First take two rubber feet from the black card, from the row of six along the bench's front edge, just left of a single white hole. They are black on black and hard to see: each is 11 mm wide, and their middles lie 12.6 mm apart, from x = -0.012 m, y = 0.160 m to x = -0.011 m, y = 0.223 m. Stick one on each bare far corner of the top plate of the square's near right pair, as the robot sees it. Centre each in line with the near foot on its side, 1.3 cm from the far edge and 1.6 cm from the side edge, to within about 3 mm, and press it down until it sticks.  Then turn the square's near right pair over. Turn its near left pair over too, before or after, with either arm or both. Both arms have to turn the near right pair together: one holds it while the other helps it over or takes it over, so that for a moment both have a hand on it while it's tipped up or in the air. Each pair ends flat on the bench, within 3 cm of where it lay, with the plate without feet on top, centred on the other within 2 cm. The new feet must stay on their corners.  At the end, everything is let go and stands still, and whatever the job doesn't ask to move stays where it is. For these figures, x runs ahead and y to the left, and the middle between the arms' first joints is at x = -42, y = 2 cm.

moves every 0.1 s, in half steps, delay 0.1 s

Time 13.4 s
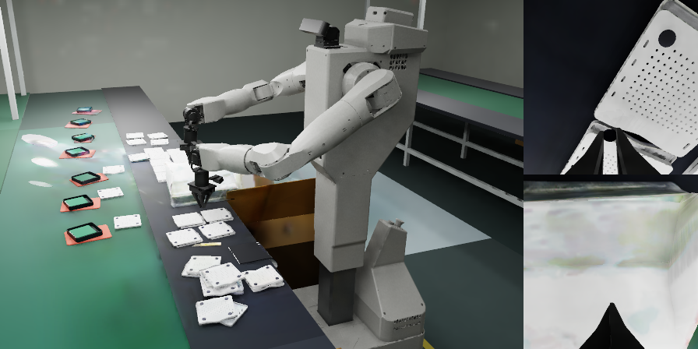C520 R426683781492600497407492464000e504627862 L444713734499600501577502436010e519642656

L502504501
L502504501
L504504501
L504504501
L502504501
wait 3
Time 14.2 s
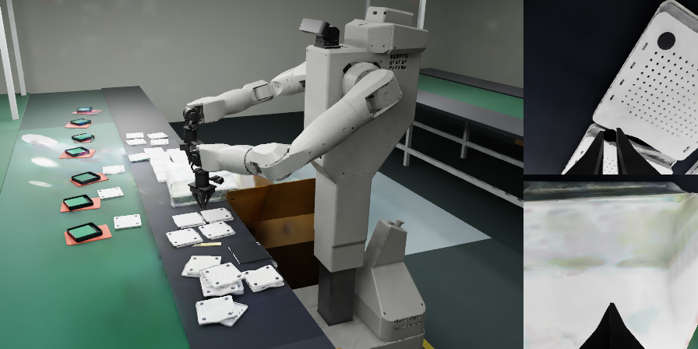C520 R426683781492600497407492464000e504627862 L445714734499600501576501436010e519642656

hold
L502504501
L506508500
L504512499
L503514499
L501514498
L501514498
L500508500
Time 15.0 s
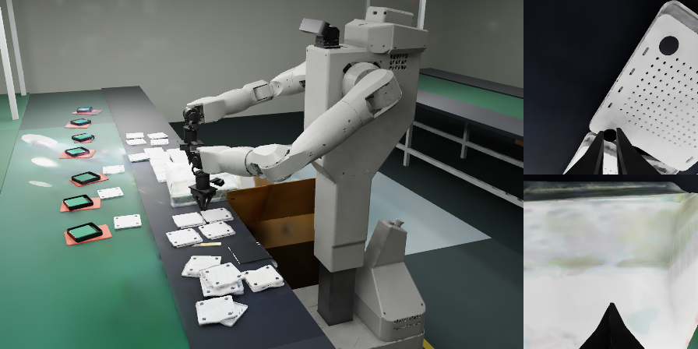C520 R426683781492600497407492464000e504627862 L445717734499600501577501436010e520643657

hold
hold
hold
hold
L498500499500500500512
L500500500500500500512
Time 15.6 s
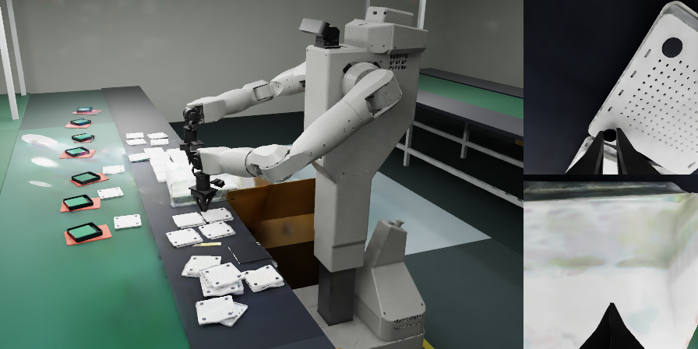C520 R426683781492600497407492464000e504627862 L445718734499600501576501436012e520644657

L500500500500500500509
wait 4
L498494499
L494488498
L496474494
L499458491
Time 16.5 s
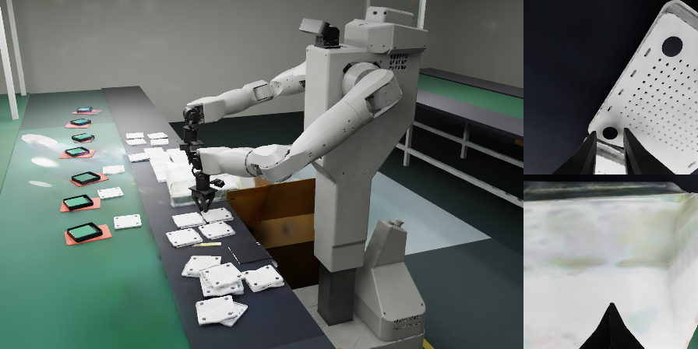C520 R426683781492600497407492464000e504627862 L445717734499600500576501435021e520643656

L508444479500496500500
L517444464500490500500
Re496486505 L533470444500482500500
Re496484505 L544494433500476500500
R495494502 L551508429499476497500
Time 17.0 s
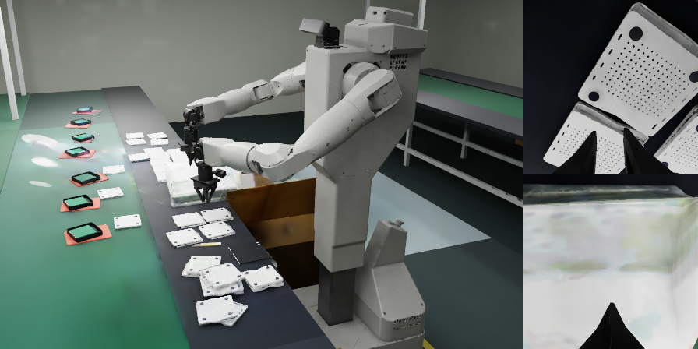C520 R427685781494600497407493463000e504626862 L450705727497600501583503444021e522640646

R492494504 L537512456499486497500e522494453
L536508460499486497500e521492454
R502504501 L539498452500480500500
L544492444502476501500
L531504450501482498500
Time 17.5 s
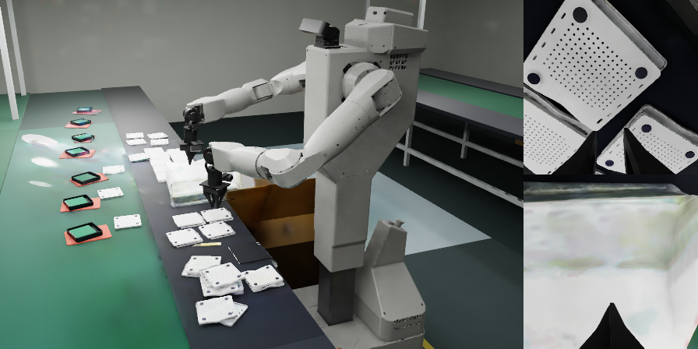C520 R426683781492600497407492464000e503625862 L459706718498600501590502456021e529641635

R508504471 L535512451499482497500
R517510442 L546508451500480500500
R524514422 L556504446501478498500e549496441
R519510441e481512476 L536506454499484497500e532492459
R517508449e480508478 L530506452498484499500
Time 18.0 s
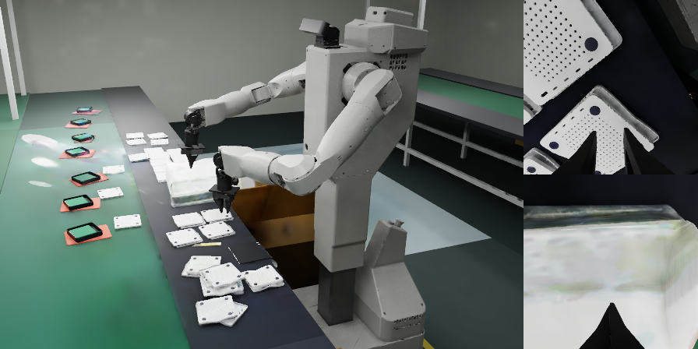C520 R429686772492600497407492464000e501629858 L470708706500600501596500472021e539641623

R509500446 L536500449499478502500
R511502429 L550500444503476499500
R514504443 L538508454501484498500
R522510444 L539512452499484497500
R520514446 L543506452501480498500
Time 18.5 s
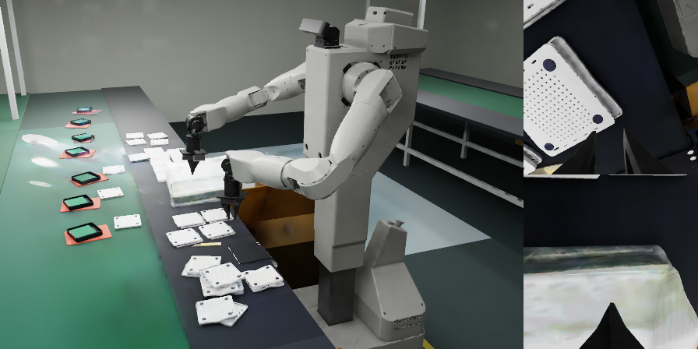C520 R433687758492600497407491464000e496633850 L477708693499600500599501490021e551641613

R522516434 L554504445501476498500
R517508447 L538506454499482497500e556512476
R517516453 L538508454499484497500e559514479
R518530457e489512472 L546508455502480501500
R524538447e487518465 L560506447503476499500
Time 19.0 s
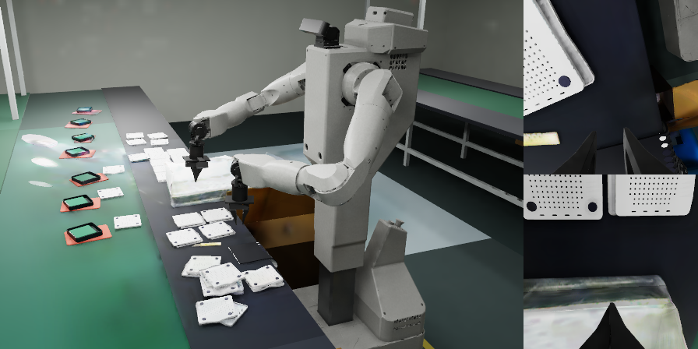C520 R436692747491600498407491464000e494638843 L486707683497600501600503507021e563643606

R520522458 L544512454499484496500
R515524465497500501500 L539508457499484496500
R514538469499504502500 L542502456501480498500e580534497
R520548469 L548500449500478500500e605558511
R525540473 L549514452499480497500e598558517
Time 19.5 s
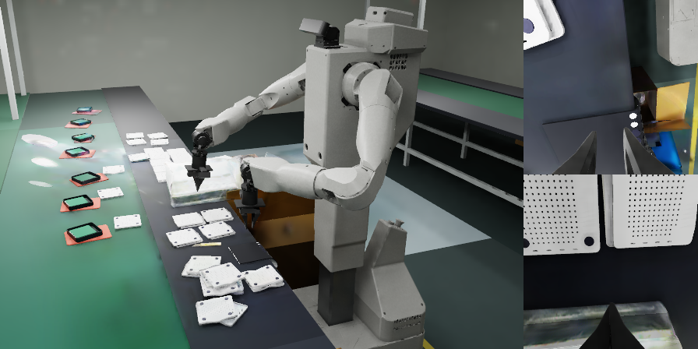C520 R439699739490599497407490466000e492641838 L492707674497600501598503520021e575644602

R522536480 L562530463500482494500e598556519
R514534486 L559532466502482494500e589548518
R510534491 L550532467501484496500e577538515
R511528493e515526488 L542528473499488496500e560526511
R511522493e517526489 L532530488499494496500e539518510
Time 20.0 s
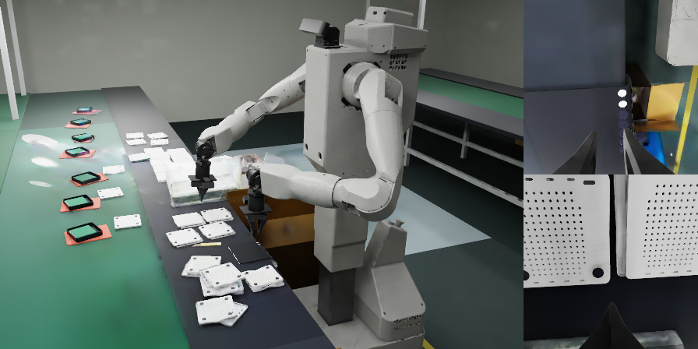C520 R443707735491600497407490465000e494646834 L499710666498600500595502531021e589653605

R515524495 L521526501
R511522498 L509518503
R509518499 L504516501
R507516498 L502516501
R507516498 L504516501
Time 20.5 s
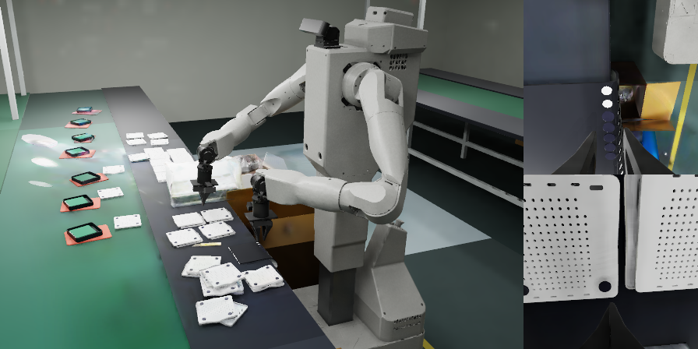C520 R445711734492600497406491466000e497650833 L503716665499600499594501533021e594656607

R505514498e515522493 L506512502e513518516
R504508499e515518495 L506506502e512516513
R510508497 L504506506
R511508498 L508506507
R504504499 L503502503
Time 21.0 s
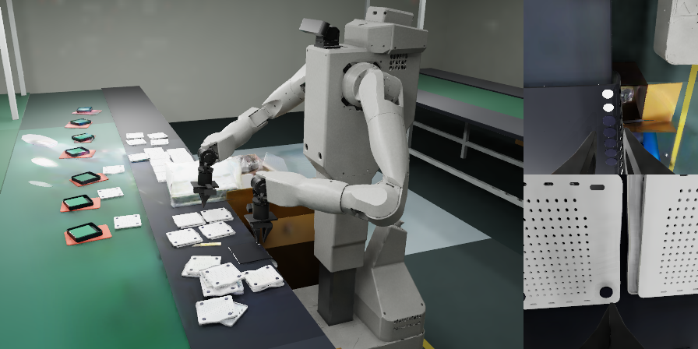C520 R445713734491600497407490466000e498652832 L503717665498600499594502533021e596658609

R503502499
hold
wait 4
R504508499 L498506499
R509516499 L497510501
R507516498 L497508501
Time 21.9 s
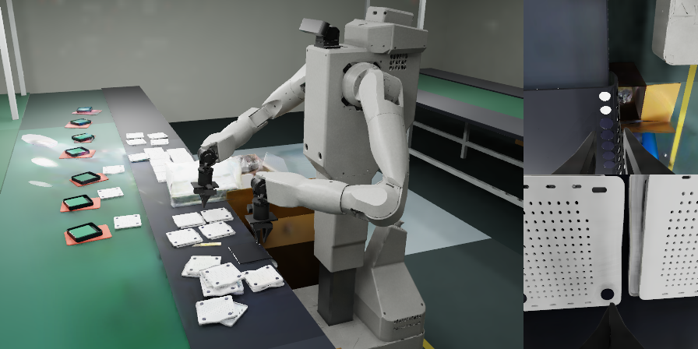C520 R445714734491600497407491466000e499653832 L503718665499600500594501533021e596658609

R506516500 L497508503
R504514499e515518493 L496510501e507516515
R503510499e517520494 L497508501e508518518
R507514498 L501514504
R506514500 L501516504
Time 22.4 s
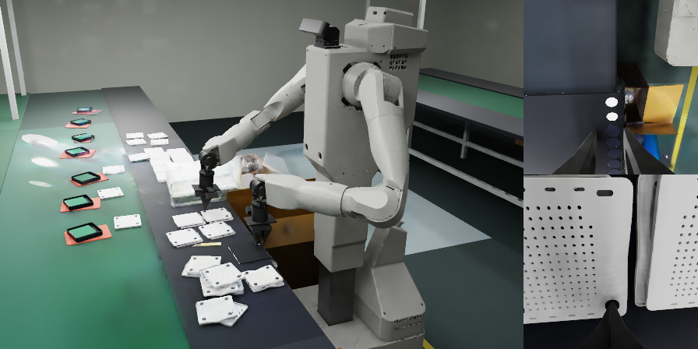C520 R447717734492600497407491466000e501656831 L502720666499600500594501533021e597661612

R500512500 L497508501
R500510500
R500508500
R499506502e510510497 Le505508508
R499506502e510510497 Le505508508
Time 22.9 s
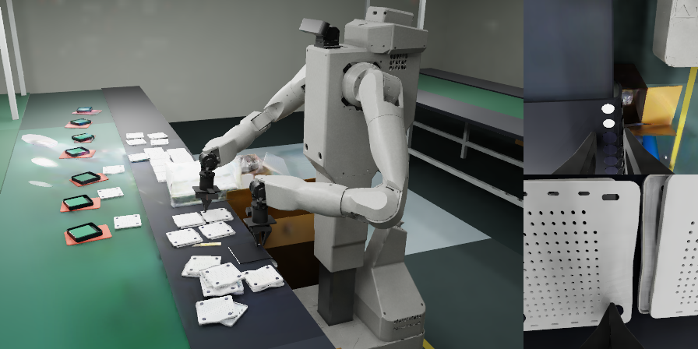C520 R446718734492600497407491465000e502657831 L502720666499600500594500533021e597662612

R506510502 L503506503
R503506503
R501504503
R501504503
R501504503
R501504503
R502504501
R502504501
R502504501
R502504501
R501504503
R502502501
R502502501 L501502498500500500486
R502502501 L501502498500500500486
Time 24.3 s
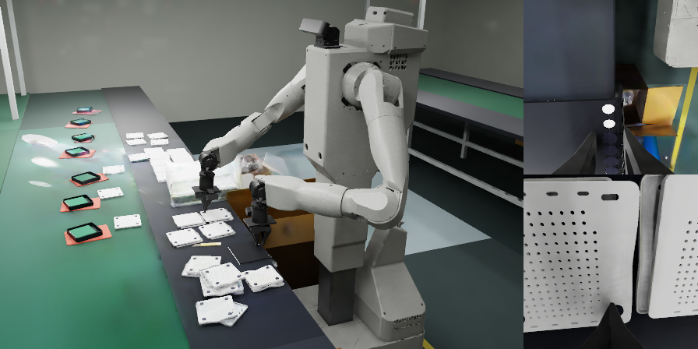C520 R446718733491600496407490466000e503658830 L502720666498600500594501533018e597662613

R502504501 L504502499501500498493
hold
R502504501
hold
hold
R501504503
hold
R502502501
R502502501
R502504501
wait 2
R502504501
R502502501
R502502501
R501504503
hold
R500496500 L496496499
R496492499 L492492497
R493476502 L486482497
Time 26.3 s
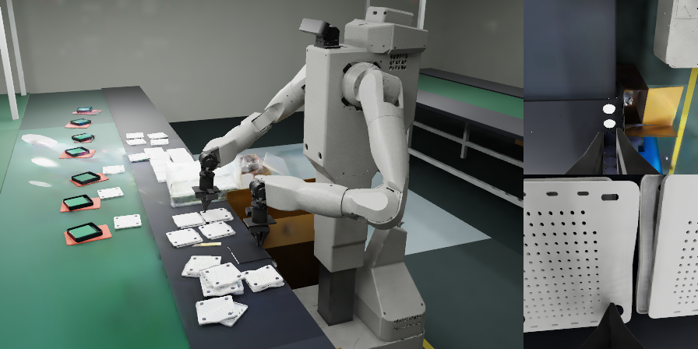C520 R446718733491600497407490466000e502657831 L502720666499600501594500533010e596662613

R490462505 L482474498
R483434511 L475450504
R477412517 L469428508
R472402519 L449430524499514508500
R469406521498502506500 L435442538499524508500
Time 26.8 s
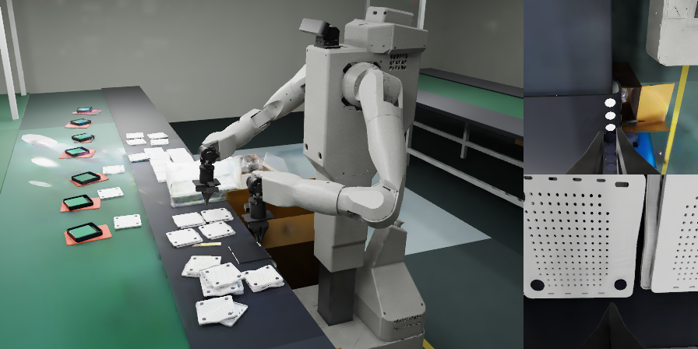C520 R446709737494600498407494465000e500654833 L501715667503600501595497532010e592661613

R480436514 L448462537500520506500
R477448528 L449472545502522505500
R475450546 L446478548502528505500
R475456551 L447480545501524504500
R471456557 L442472549502524507500e429486513
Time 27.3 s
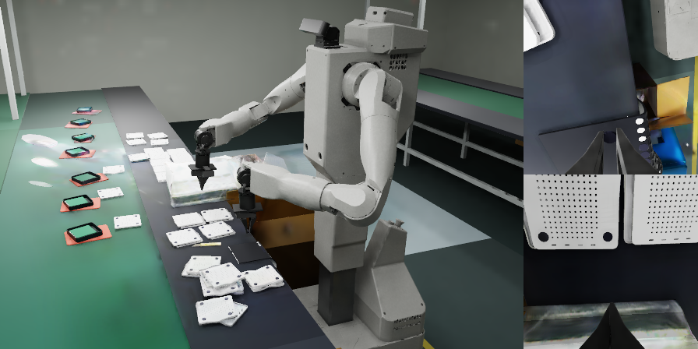C520 R442696744493600497406493465000e498646840 L491711676502600500599498512010e579661616

R472456558 L440472548500528506500e424478509
R477460558e500452547 L438470541500526506500
R473460563e501446549 L433468544502524507500
R466454569 L438472552502528505500e424474517
R465450562 L446478555501528504500e423466512
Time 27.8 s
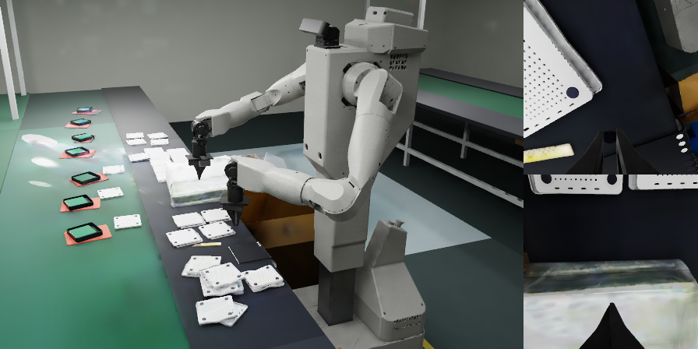C520 R438690759495600498406494466000e500638850 L480710687501600500599499489010e564659621

R477466534 L438470552500530506500
R490482509 L425464554501530509500
R497490490 L437468549502524507500e430466521
R499490491e490482503 L446474555503526503500e429460521
R496488492e490478505 L440470553501530503500
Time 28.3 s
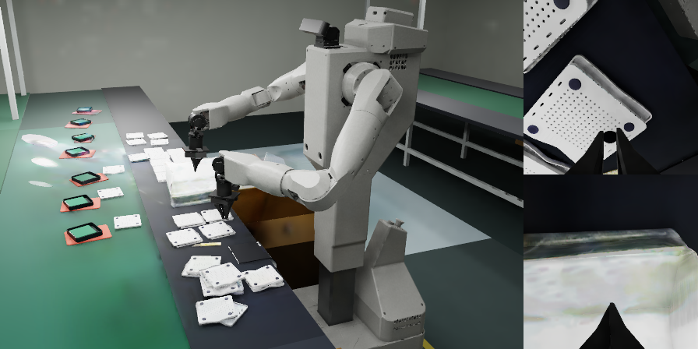C520 R434686765493600498406493466000e501633855 L470709699502600500594498465010e548654627

R492482499 L436468541500524506500
R487482502 L442468553502526507500
L447474557502528505500e437462532
R504506499 L450480554503526503500e438456529
R504506499 L455478541501522504500
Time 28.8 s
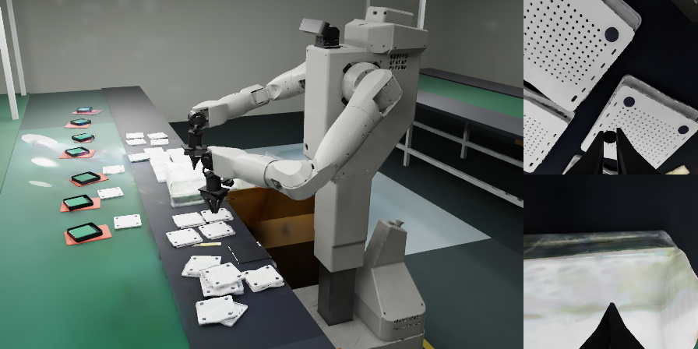C520 R433684765491600497407491466000e499631855 L459708710502600500583498444010e536648634

L454478532502514507500
Re494484504 L470490530501512504500
Re494484504 L483492524501510504500e475478510
R495494502 L491496518501506503500e480478501
R496494501 L490492509
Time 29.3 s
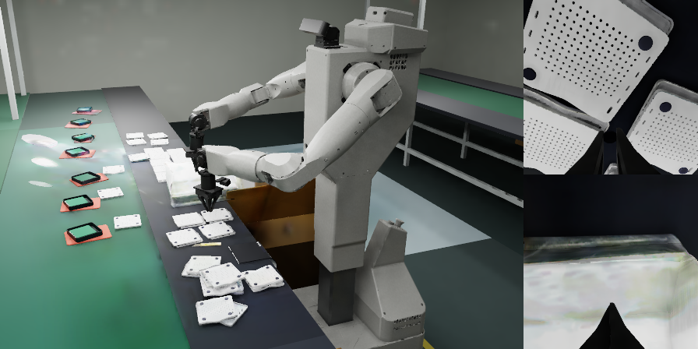C520 R434685765492600497407492465000e499629856 L454710716502600500576499435010e529645639

R503502499 L483490506
R504504499 L491496512
L493498512
L495498513e489486500
L496496511e488484498
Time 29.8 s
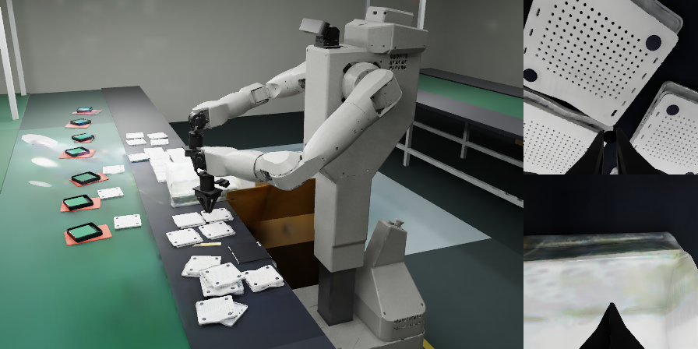C520 R434685765492600497407492466000e499629856 L452712716501600500576499436010e528643640

Re495488502 L495488509
Re495488502 L486476508
R497496501 L487478506
R498496499 L491482507
R503502499 L493488506
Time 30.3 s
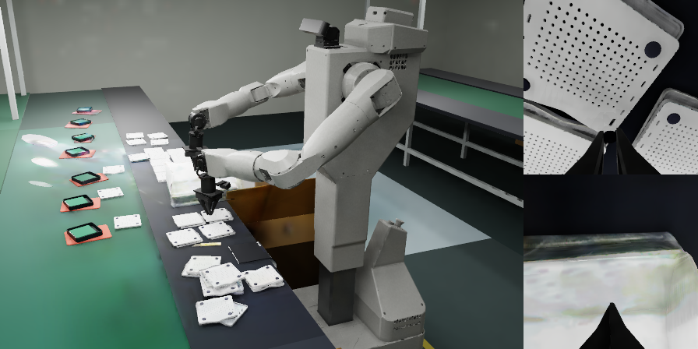C520 R433685765492600497406491466000e498628856 L453713716501600500576499435010e527643640

L498492506
L501496504
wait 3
L498504499
L496510501
L497510501
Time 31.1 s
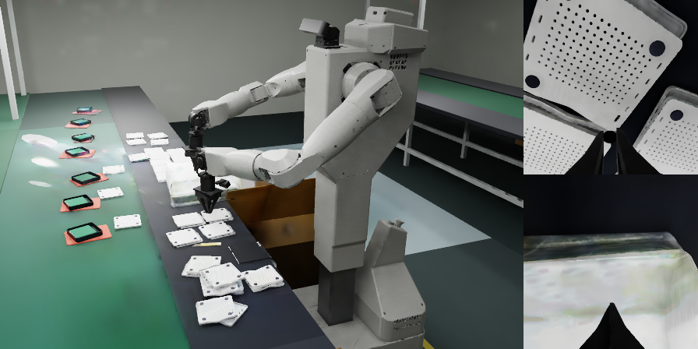C520 R434685765492600497406491466000e498627856 L452712717500600501576501435010e527642640

L499514502
L498518499
L499514497
L503512499
L504508499
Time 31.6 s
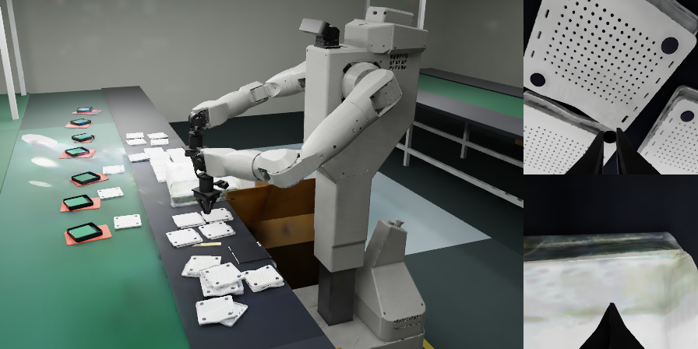C520 R434685765492600497406491466000e498627856 L451713718499600501576501435010e526642641

L503506499
L503506499
L503506499
L503504499
hold
hold
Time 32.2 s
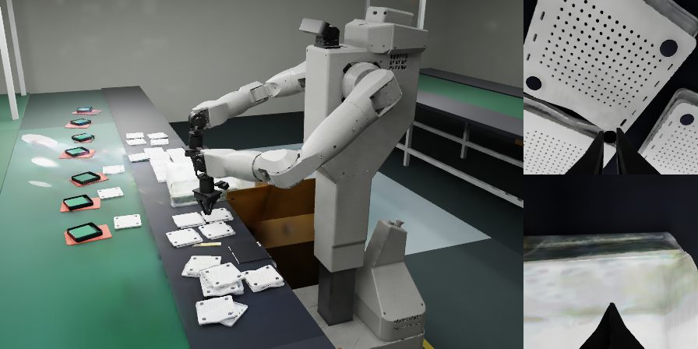C520 R434685765492600497406491466000e498627856 L451714718500600501576501435010e526643641

hold
L501504496
L503508497
L503512497
L503514497
L501514496
L501514498
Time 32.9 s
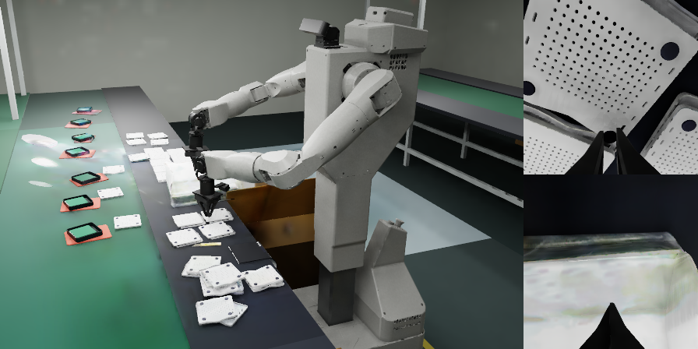C520 R434685765492600497406491466000e498627856 L452716717500600501576501435010e527644641

L501508498
hold
hold
hold
L500500500499500502512
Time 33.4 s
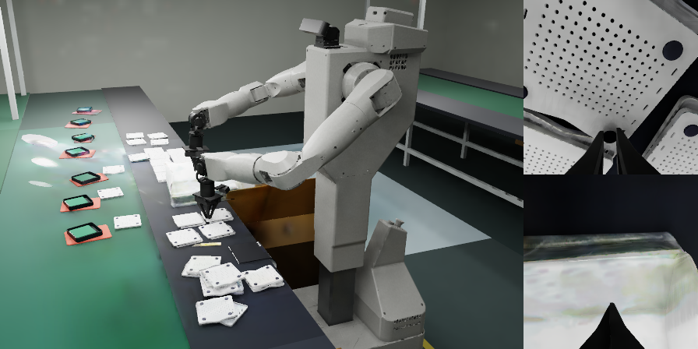C520 R434685765492600497406491466000e498627856 L452717717500600501576500435010e527644641

L500500500499500502512
L500500500500500500509
hold
hold
hold
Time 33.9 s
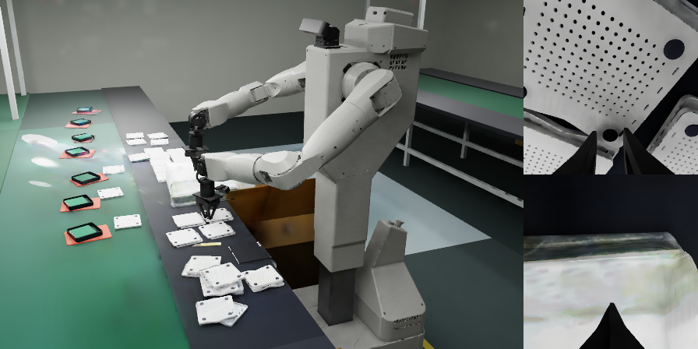C520 R434685765492600497406491466000e498627856 L452717717499600500576500435021e527644641

hold
L496494499
L494488498
L496476494
L498462493
L506446489503498503500
L513444481502498505500
L536466473509496516500
L549486471515492529500
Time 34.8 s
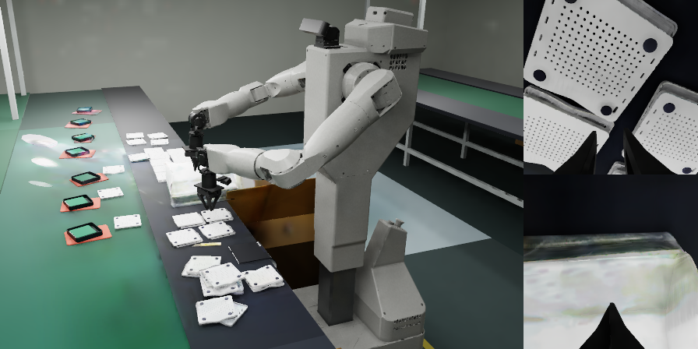C520 R434685765492600497406491466000e498627856 L453707717496600503576505435021e530642635

L568504465518492532500
L581516464519492530500
Re495488502 L583512466519492530500
Re495488502 L580508467521492531500
R495494502 L580508467521492531500
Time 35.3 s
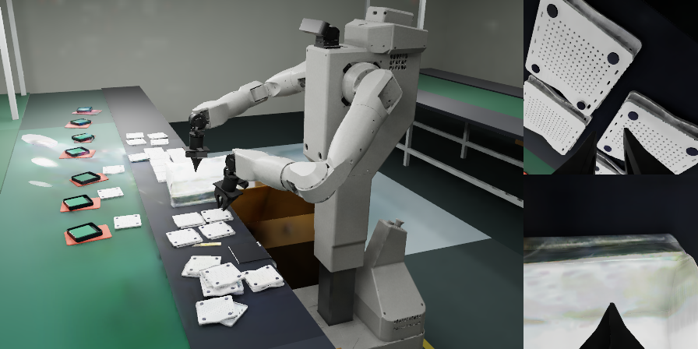C520 R434685765493600497407492465000e498627856 L466705712468593518574537443021e550645617

R496496501 L579508465518492532500
R510508472 L571510468516492527500
R519512443 L563510474514494520500
R523512419 L552510479511494517500
R518506440 L533506486505496508500
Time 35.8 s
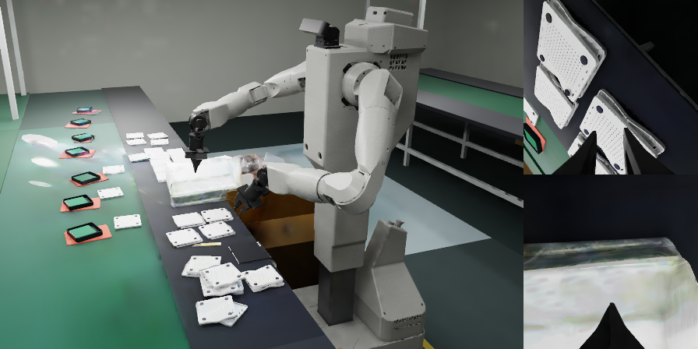C520 R435686760491600498406491467000e496628853 L481706705444578528564563456021e576648604

R513504447 L532504488507498511500
R514506445 L535498487510496519500
R513506428 L547502481512494519500
R517506442 L543518482506496507500
R518506445 L539514487505498508500
